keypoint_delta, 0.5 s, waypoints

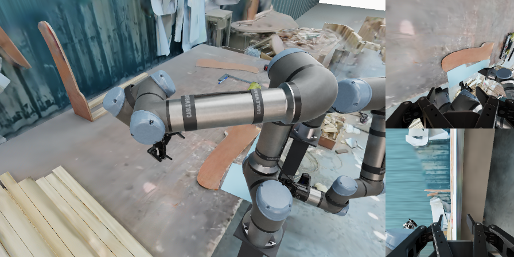R 382 867 673, -89 -1 46, 0 100 0, 55. L -49 587 597, 52 82 24, 49 -51 71, 88. Camera 872, 1 64 77, 100 -2 0

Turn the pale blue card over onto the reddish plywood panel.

R465500513500533499500467498 L500500500501500500500500500
